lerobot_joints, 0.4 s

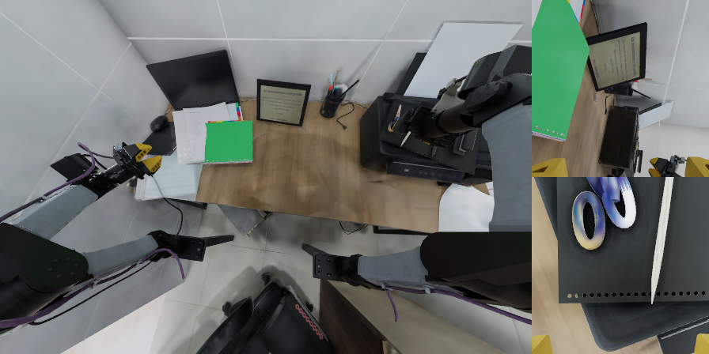R joints -16 105 104 -62 4 7, 423 -444 226, 43 -19 -88, -41 -91 0, 62. L joints 45 80 40 -8 77 -45, 306 390 190, 80 -58 -17, 16 -7 98, 50. Camera 102 -59 628, 33 9 -94, 11 -99 -6
{"right_j1.pos": -16.4, "right_j2.pos": 105.0, "right_j3.pos": 104.2, "right_j4.pos": -61.8, "right_j5.pos": 3.6, "right_j6.pos": 7.5, "right_grip.pos": 66, "left_j1.pos": 45.1, "left_j2.pos": 79.6, "left_j3.pos": 39.5, "left_j4.pos": -7.9, "left_j5.pos": 76.6, "left_j6.pos": -44.6, "left_grip.pos": 54}

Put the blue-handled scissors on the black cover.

{"right_j1.pos": -16.4, "right_j2.pos": 104.5, "right_j3.pos": 105.2, "right_j4.pos": -62.2, "right_j5.pos": 4.1, "right_j6.pos": 7.2, "right_grip.pos": 66, "left_j1.pos": 45.1, "left_j2.pos": 79.6, "left_j3.pos": 39.5, "left_j4.pos": -7.9, "left_j5.pos": 76.6, "left_j6.pos": -44.6, "left_grip.pos": 53}
